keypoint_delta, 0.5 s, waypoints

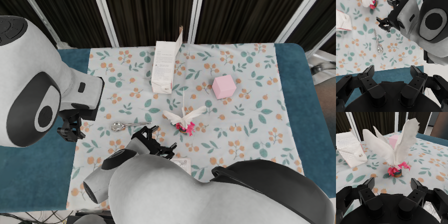R -2 780 207, 60 53 60, 72 -1 -70, 85. L -217 556 193, 0 100 -3, -11 -3 -99, 85. Camera 858, 1 93 36, 100 -1 0

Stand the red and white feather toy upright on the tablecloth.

R510474495503494502502496500
